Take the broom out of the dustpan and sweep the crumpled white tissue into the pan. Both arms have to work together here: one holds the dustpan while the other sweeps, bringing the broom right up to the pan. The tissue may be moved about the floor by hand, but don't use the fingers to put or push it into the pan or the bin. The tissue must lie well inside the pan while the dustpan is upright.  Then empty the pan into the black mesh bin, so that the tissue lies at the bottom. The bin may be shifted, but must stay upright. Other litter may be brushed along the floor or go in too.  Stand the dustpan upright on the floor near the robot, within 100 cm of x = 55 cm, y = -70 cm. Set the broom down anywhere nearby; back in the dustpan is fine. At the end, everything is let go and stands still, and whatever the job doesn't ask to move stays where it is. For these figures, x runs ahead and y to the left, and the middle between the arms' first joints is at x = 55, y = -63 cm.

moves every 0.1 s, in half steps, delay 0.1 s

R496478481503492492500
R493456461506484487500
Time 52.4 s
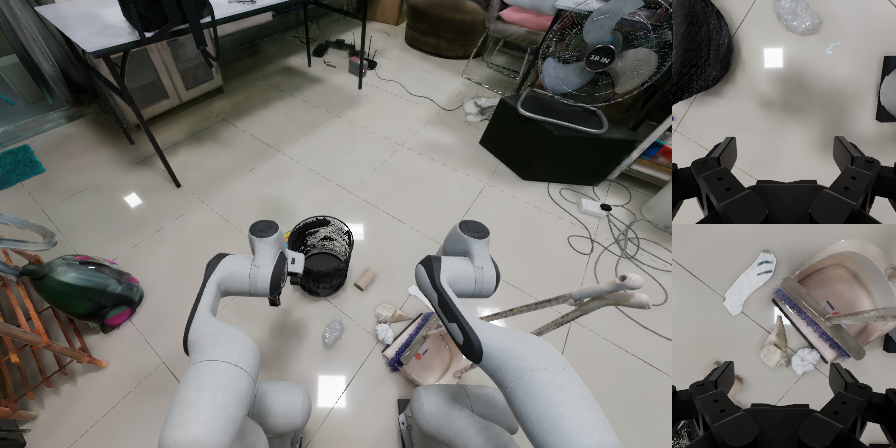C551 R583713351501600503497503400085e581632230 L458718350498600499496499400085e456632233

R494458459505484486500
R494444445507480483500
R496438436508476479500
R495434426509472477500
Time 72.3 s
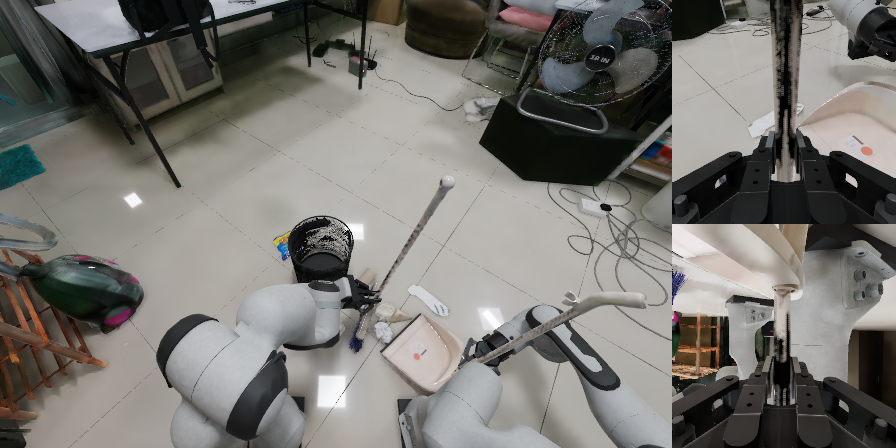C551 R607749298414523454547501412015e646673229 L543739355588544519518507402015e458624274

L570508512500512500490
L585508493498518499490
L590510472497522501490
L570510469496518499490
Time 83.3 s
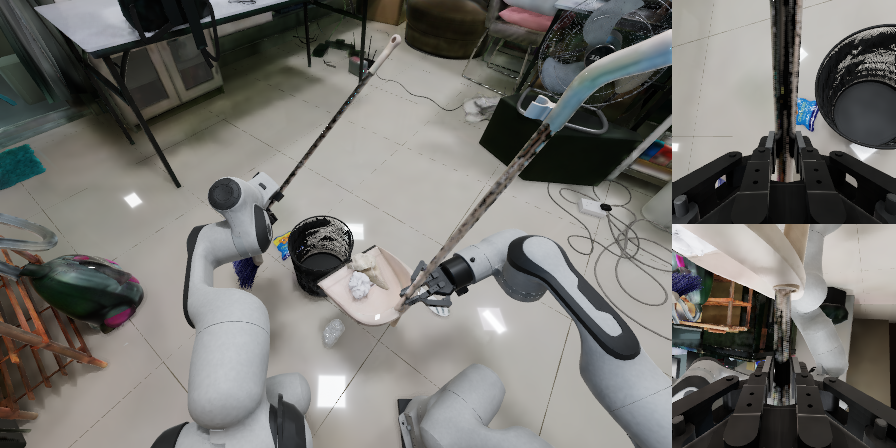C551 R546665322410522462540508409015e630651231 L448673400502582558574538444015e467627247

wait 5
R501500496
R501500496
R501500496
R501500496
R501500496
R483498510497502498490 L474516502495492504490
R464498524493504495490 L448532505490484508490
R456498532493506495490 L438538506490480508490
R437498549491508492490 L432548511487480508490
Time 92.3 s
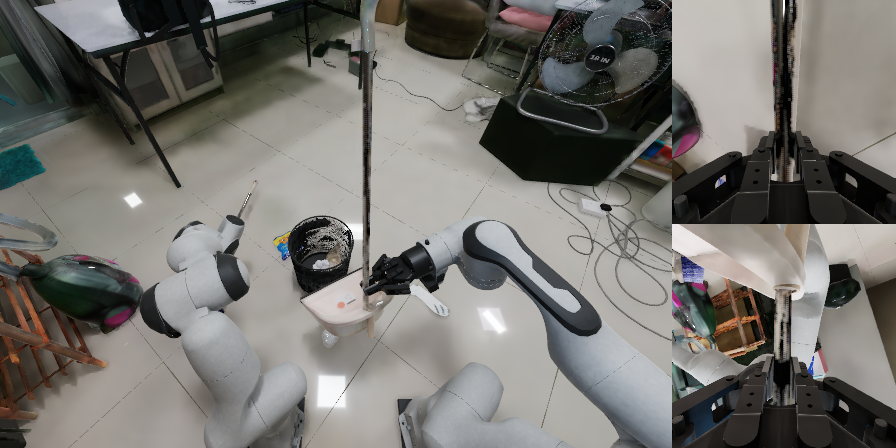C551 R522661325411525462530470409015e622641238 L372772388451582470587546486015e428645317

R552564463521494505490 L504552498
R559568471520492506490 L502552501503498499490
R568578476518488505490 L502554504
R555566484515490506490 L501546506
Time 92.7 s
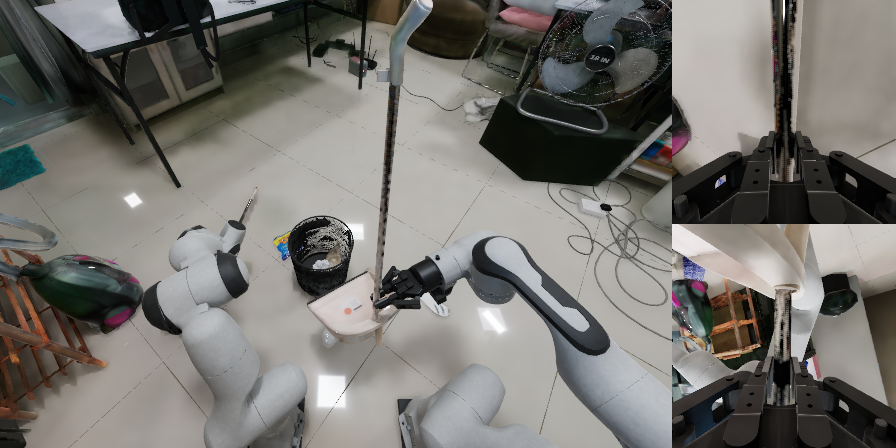C551 R529669320411525462533476408015e625646232 L372778386452582468588546485015e426648319

R554568486515490506490 L502546508
R556570485517490504490 L502546508
R564578486517488504490 L502548508
R554566489515490503490 L502540508
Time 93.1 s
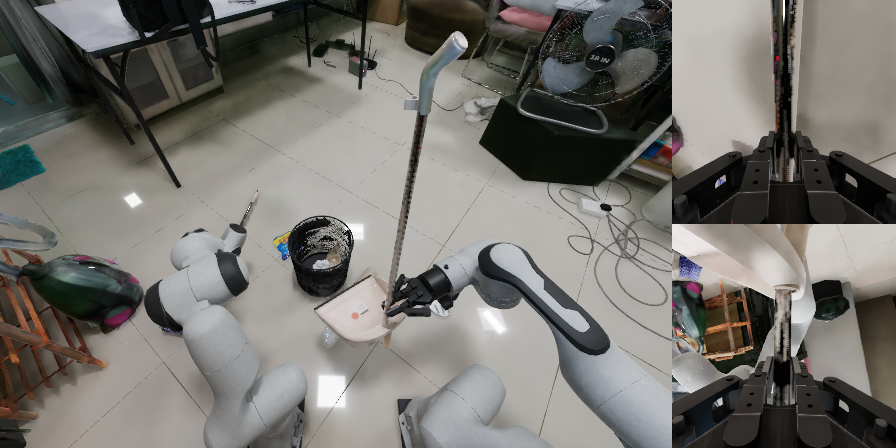C551 R538678319412524459537481409015e627647231 L372784385452582468588545485015e425651322

R556568490514490505490 L502532508
R558572489515488503490 L502522508
R566582490515486503490 L502514508
R552570492513490502490 L504510508
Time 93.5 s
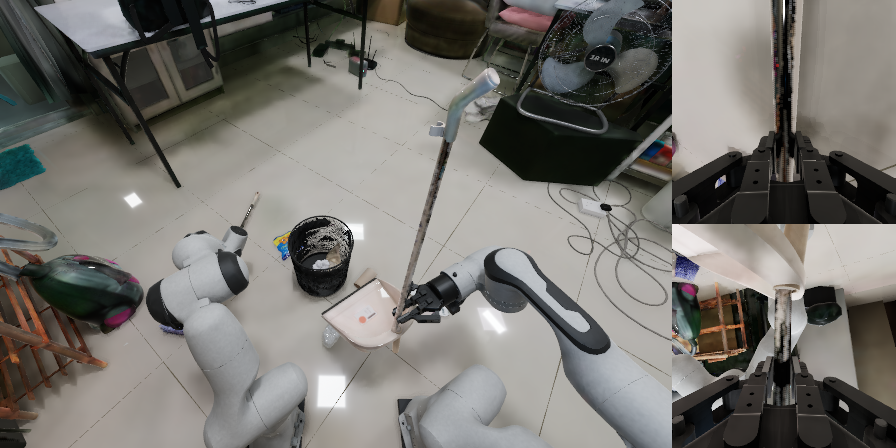C551 R547687317413523456541485410015e628648231 L372786386452582468588545485015e425652323

R553572493512490504490 L504510508
R557574491512488504490 L504510505
R566584490514486505490 L503510502
R555568492512488504490 L501506498
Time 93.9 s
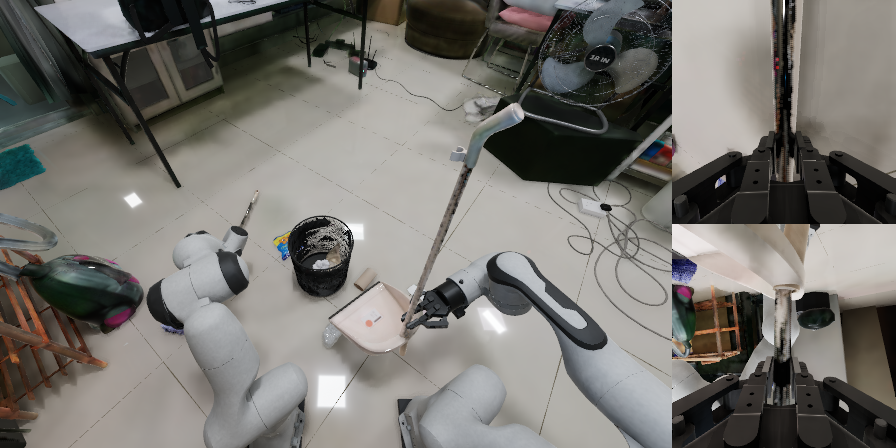C551 R554696316414522454544488411015e629648233 L372787387452582470588546487015e425653323

R558568494513486502490
R561570493513484502490
R571576493513482502490
R558564497512484501490
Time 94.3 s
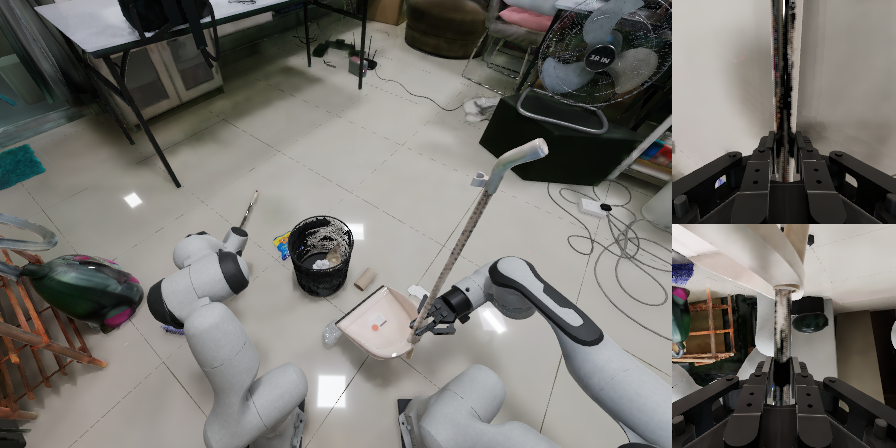C551 R561704315414521453546491412015e630647236 L372788387452583470588546487015e424653324

R561564496512484501490
R564568496513482502490
R573576492513482502490e506478565
R561564493510484502490e503480558
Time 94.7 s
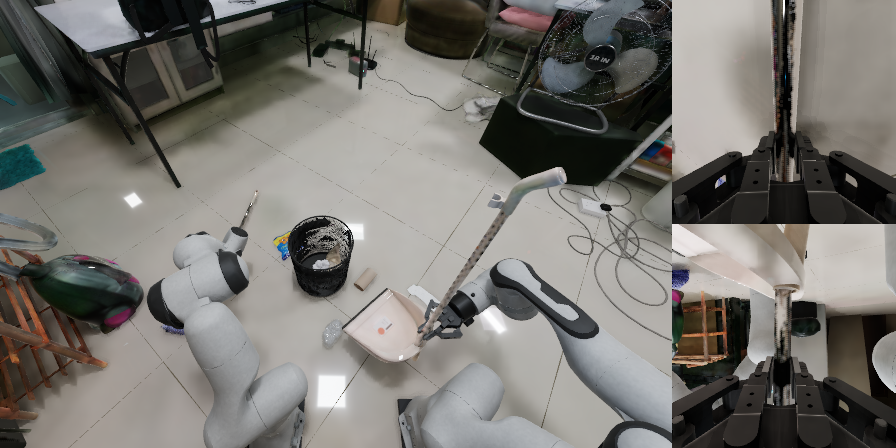C551 R569712314416521450550494413015e631646241 L372788387452583470588546487015e424653324

R561566493510484502490
R565570491512482501490
R570578490513480502490
R557562491512482501490
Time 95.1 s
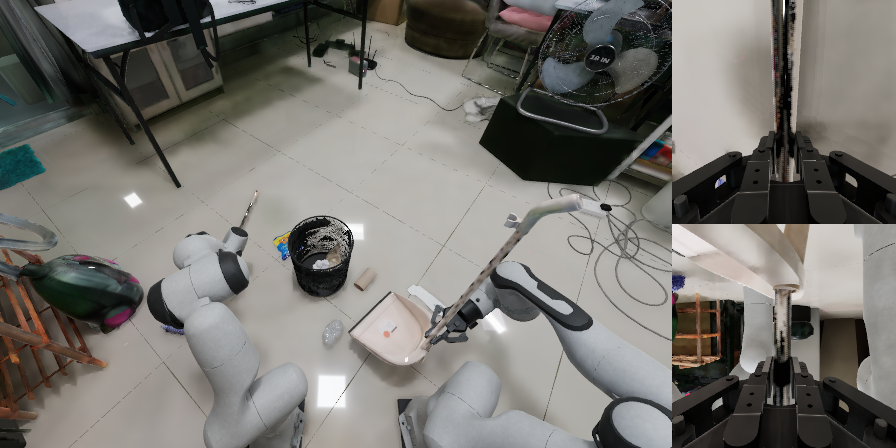C551 R576721314417521448552497415015e634646247 L372788387452583470588546487015e424653324

R550568491510484502490
R545576492509484501490
R545584492509484501490
R535568495510486500490
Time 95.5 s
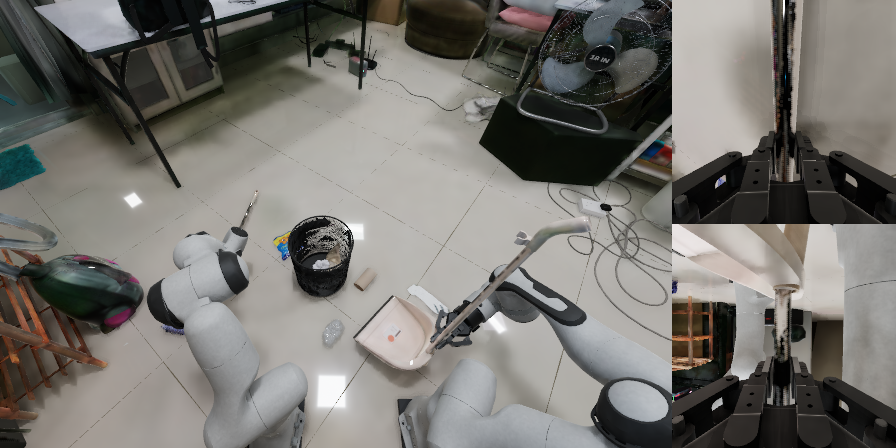C551 R583731313419520445556499417015e637647253 L372788387452583470588546487015e425653324

R524564500511490498490
R516558501511490498490
R513560502511492498490
R512556501512492501490
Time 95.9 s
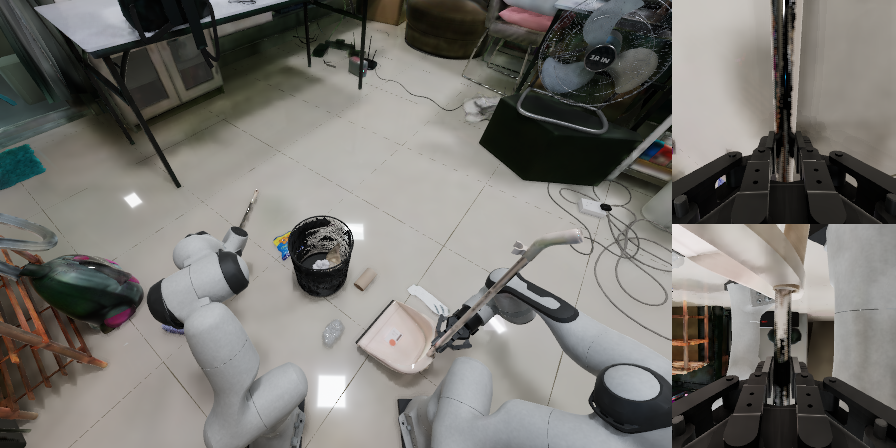C551 R585738312420520444557498418015e640649258 L372788387452583470588546487015e425653324

R510548500512492501490
R509540501512492501490
R509536501512492501490
R509536501512492501490
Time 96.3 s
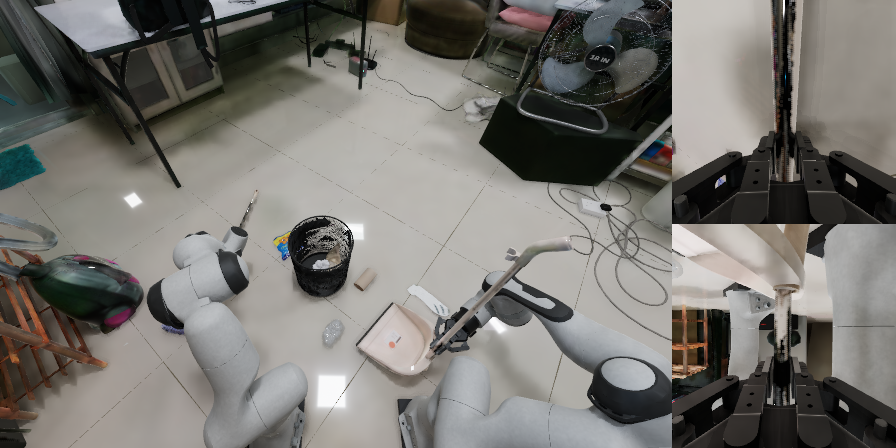C551 R585744312420520444557498418015e642651261 L372788387452583470588546487015e425653323

R509536501512492501490
R508536503512492501490
R508532503512492501490
R508526503512492501490
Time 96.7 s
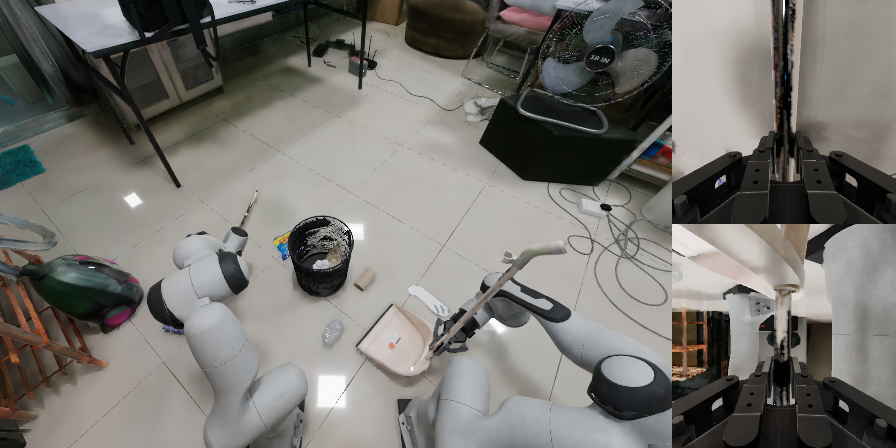C551 R586747312420520443558498418015e644652262 L372788386452582470588546487015e425653323

R508522503512494501490e516518501
R509522501512494501490e513516499
R507520500510494500490
R506516502509494501490
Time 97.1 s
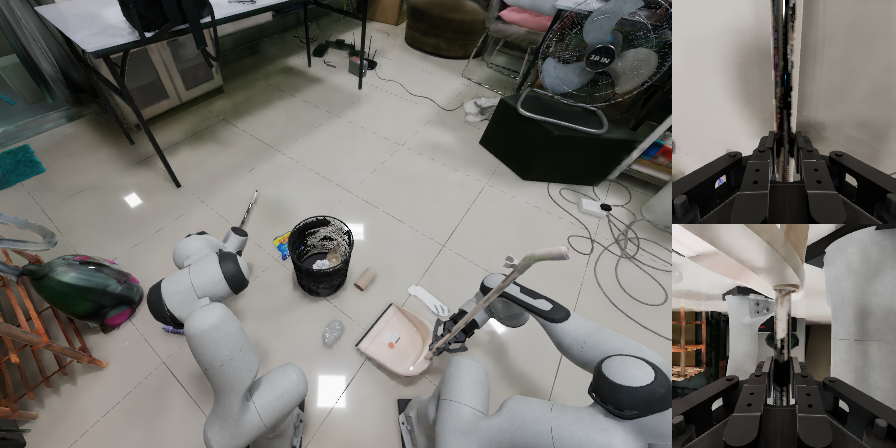C551 R586748312421521443558500419015e645653262 L372788386452582470588546487015e425653323

R503510502506496502490
R502506501
hold
hold
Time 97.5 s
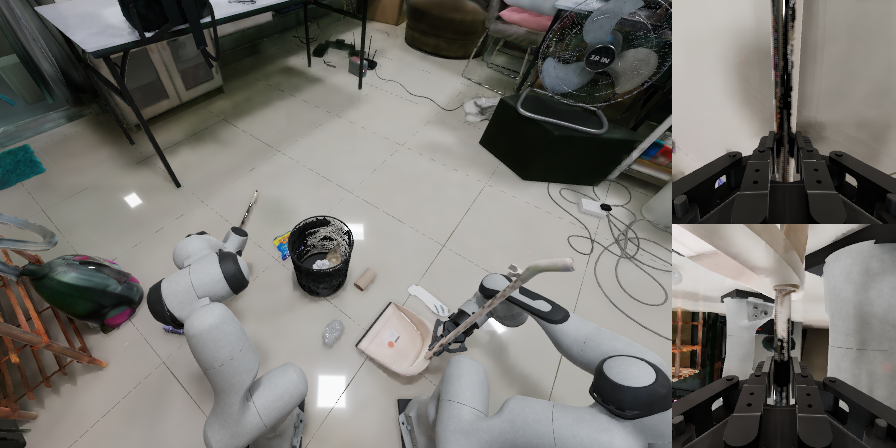C551 R586750312422522442560503420015e646655262 L372788386452582470588546487015e425653323

hold
hold
R501500498501500498527 L500502500499498502527
R501500498501500498527 L500502500499498502527
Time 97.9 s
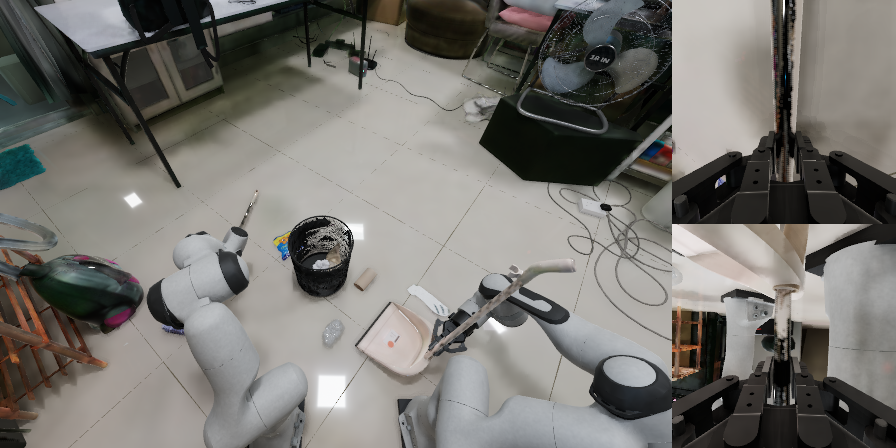C551 R586750312422522442560503420016e646655262 L372788386452582470588546487016e425653323

R501500498501500498527 L500502500499498502527
R501500498499500497517 L500502500499498502518
R501500498498500496508 L501504498497498501510
L501506498
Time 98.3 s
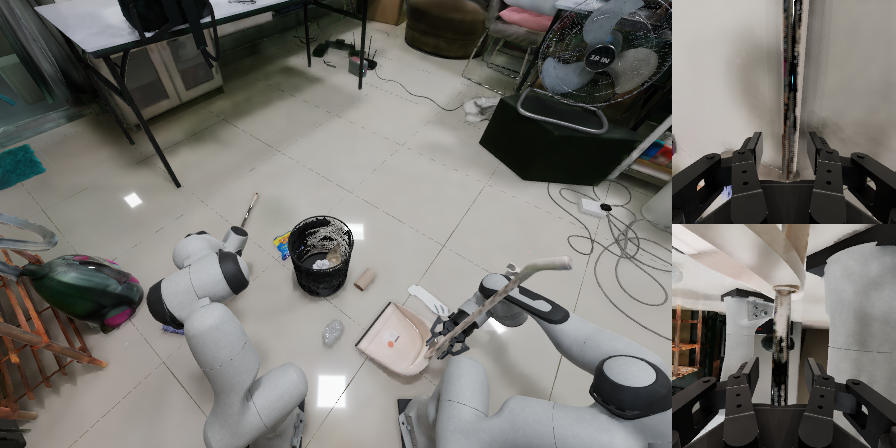C551 R586750312422522442560504420043e646655262 L372787387452582470588546487042e425652323

L503506499
L503506502
L502506504
L501508503
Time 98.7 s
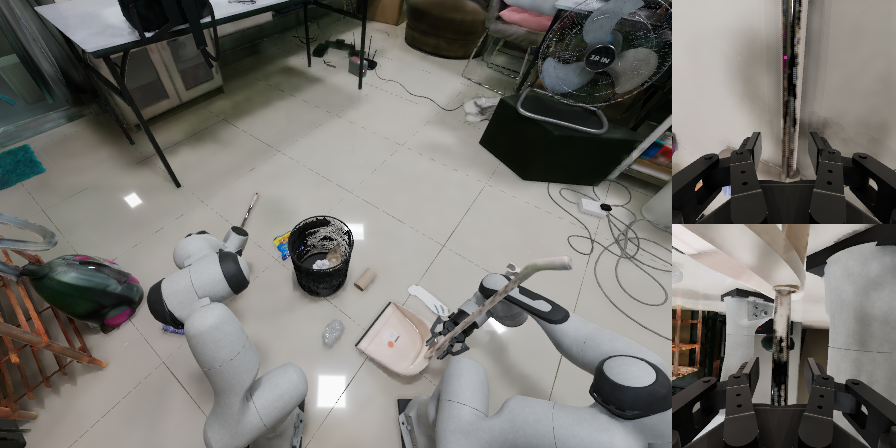C551 R586750312422522442560504420042e646655262 L372787386452582469587547487042e425652323

L501508503
L498508503
L498506503
R513486509500500500505 L508480510501498498505
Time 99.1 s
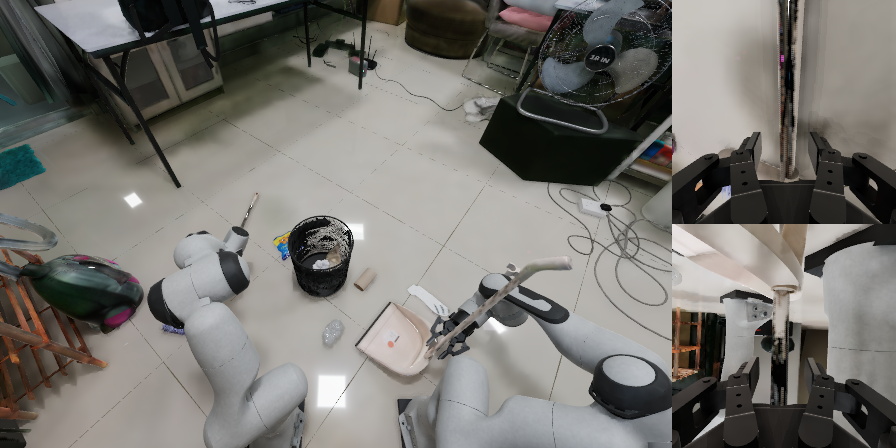C551 R587750312422523442560503420042e646655262 L372787386452582469588546486042e425653324

R526472518500500500505 L517456514501498498505
R542450531499502502506 L528418519501500498507
R555430540 L537386521
R559412545 L539360517
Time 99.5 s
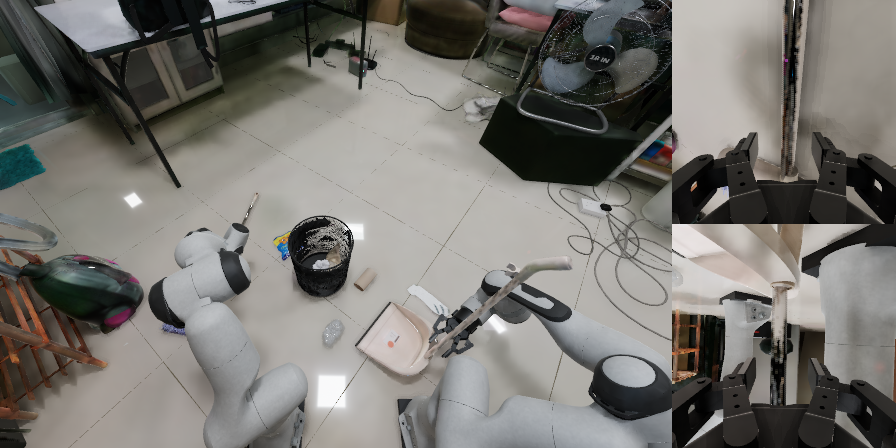C551 R590747314423525441561502421049e645654262 L374783389452582468588546488049e426651323

R557402547 L538348512
R537424535 L526386501
R518450523 L517430490
R503472509498502506500 L510472482
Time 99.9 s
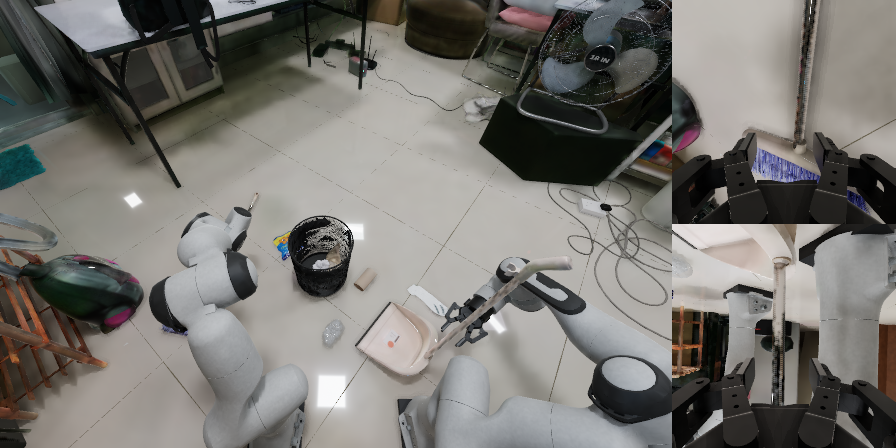C551 R598736320423526442561502420050e643652262 L378765394451582469587547488051e432644318

R495482504497502508500 L508496479
R493484503497502508500 L506504477
R496488502498502506500 L506500480
R498492503e507508497 L503496485
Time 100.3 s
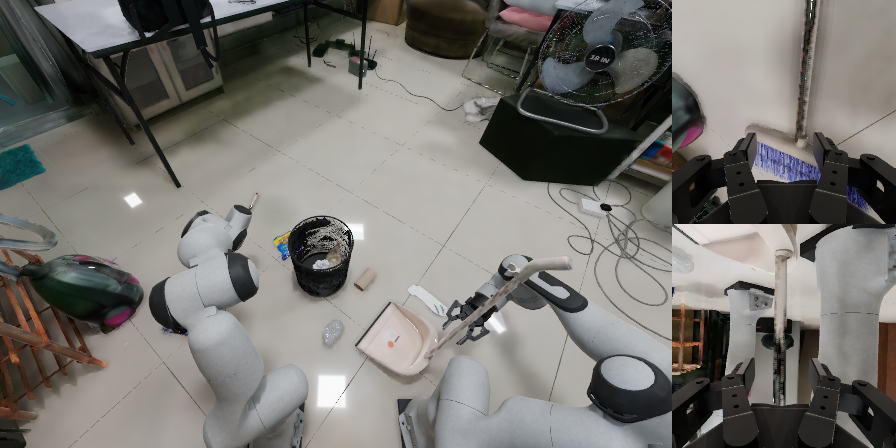C551 R598734321422524442560502420050e643651262 L379764392452582469588547488051e433643317

R501496503e507508497 L500492490
L499490494
L498492499
L500496500
